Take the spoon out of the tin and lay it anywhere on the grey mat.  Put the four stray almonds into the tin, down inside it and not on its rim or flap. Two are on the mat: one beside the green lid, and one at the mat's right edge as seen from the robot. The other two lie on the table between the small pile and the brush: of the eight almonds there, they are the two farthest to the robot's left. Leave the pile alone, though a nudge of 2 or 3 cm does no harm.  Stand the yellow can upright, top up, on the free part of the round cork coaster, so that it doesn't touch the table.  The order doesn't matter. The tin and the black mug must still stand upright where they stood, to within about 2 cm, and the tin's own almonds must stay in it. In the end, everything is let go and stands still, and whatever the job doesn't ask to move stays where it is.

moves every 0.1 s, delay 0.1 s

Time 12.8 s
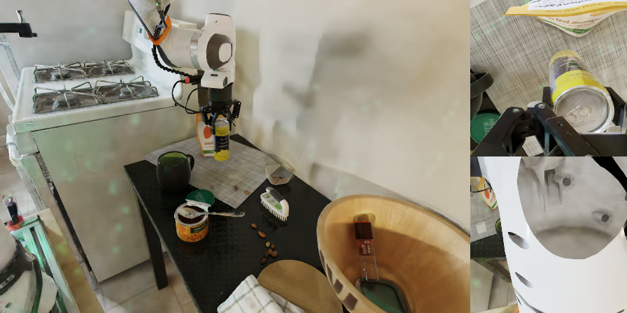C533 R495595441502600502584497554058e443477344

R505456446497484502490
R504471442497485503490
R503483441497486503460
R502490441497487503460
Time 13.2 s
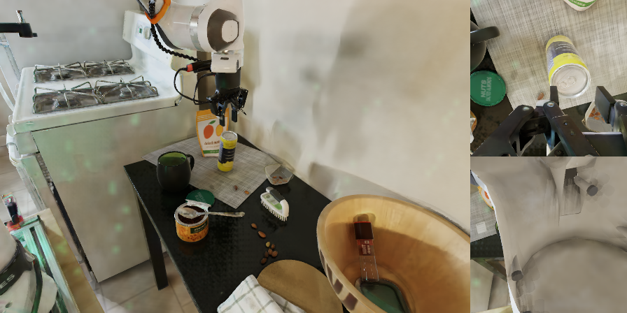C533 R500585428503600502576496565037e439471336

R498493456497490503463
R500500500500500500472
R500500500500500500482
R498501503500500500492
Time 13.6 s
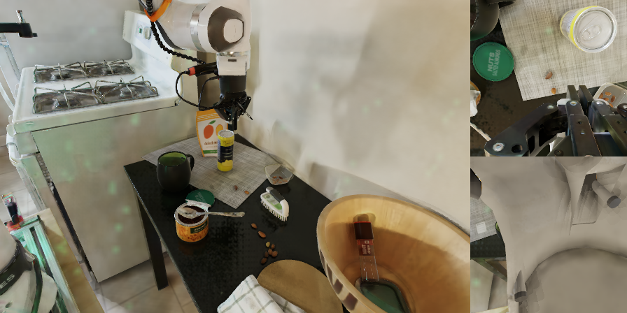C533 R502585421503600501573497568000e437468332

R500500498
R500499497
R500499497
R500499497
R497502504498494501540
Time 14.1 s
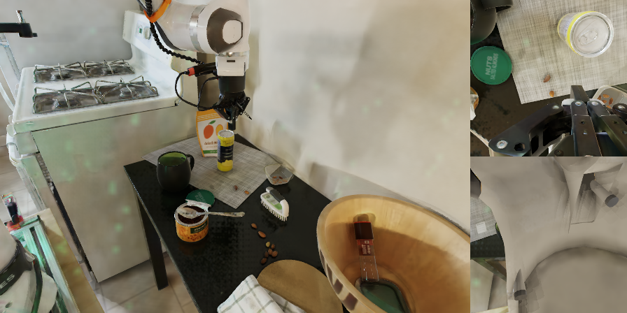C533 R502585421503600502573497568000e437468333

R495504511498489502540
R492507518498484502540
R490507524498482503540
R490508526498481503540
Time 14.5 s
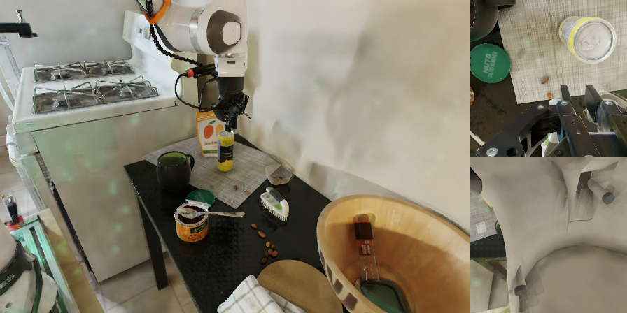C533 R501587424503600501565497576032e439470334

R490507526498481503540
R491509524498480503540
R492510523497479504537
R493516519497483503528
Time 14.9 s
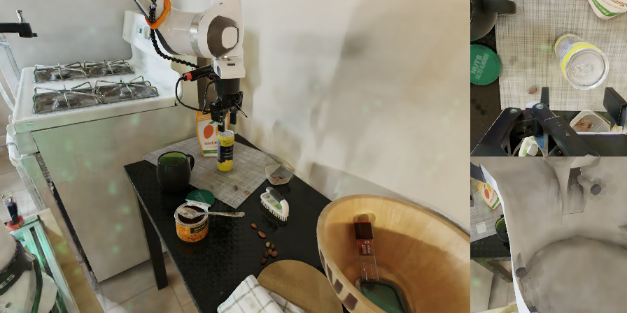C533 R498590431502600501550498586070e442473338

R495522516497488503518
R496526511497492503509
R498526507498495503500
R500523506499496502500
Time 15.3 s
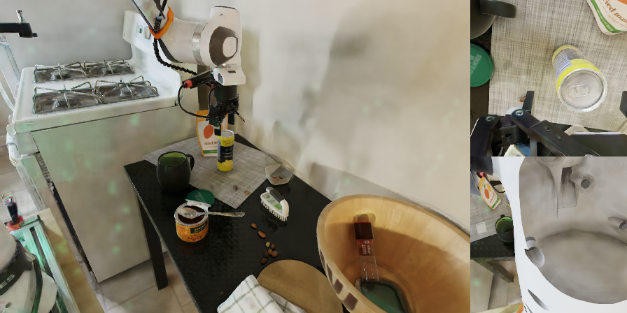C533 R496598434500600499543501590088e445476341

R502515505500497501500
R503511505
R503508504
R503507504
